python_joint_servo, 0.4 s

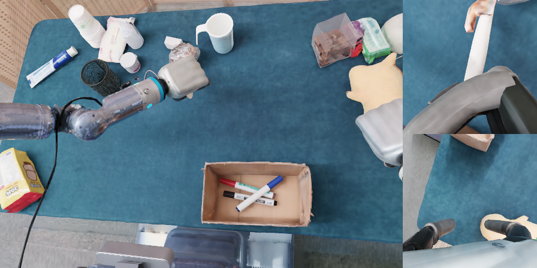R joints -22 -51 80 -114 -50 -10 -69, 333 -400 237, -9 -4 -99, 88 47 -10, 42, tips -14 94 120, -31 131 144, -34 76 91, -46 75 79, -60 76 58. L joints -90 -79 -5 -85 23 26 59, 475 13 140, -3 11 -99, 60 -80 -11, 17, tips 0 98 110, 20 123 138, 25 79 87, 42 76 78, 55 79 64. Camera 161 -191 859, 27 21 -94, 11 -98 -18
right.servo_j([-0.390, -0.889, 1.399, -1.996, -0.871, -0.182, -1.198])
right.gripper.move(0.042)
right.move_thumb(-0.014, 0.094, 0.120)
right.move_index(-0.031, 0.131, 0.144)
right.move_middle(-0.034, 0.076, 0.091)
right.move_ring(-0.046, 0.075, 0.079)
right.move_little(-0.060, 0.076, 0.058)
left.servo_j([-1.570, -1.376, -0.085, -1.483, 0.398, 0.458, 1.031])
left.gripper.move(0.017)
left.move_thumb(0.000, 0.098, 0.110)
left.move_index(0.020, 0.123, 0.138)
left.move_middle(0.025, 0.079, 0.087)
left.move_ring(0.042, 0.076, 0.078)
left.move_little(0.055, 0.079, 0.064)

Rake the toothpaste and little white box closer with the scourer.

right.gripper.move(0.048)
right.move_index(-0.031, 0.130, 0.144)
left.servo_j([-1.641, -1.407, -0.044, -1.263, 0.274, 0.371, 1.011])
left.gripper.move(0.000)
left.move_thumb(0.001, 0.097, 0.110)
left.move_index(0.020, 0.124, 0.138)
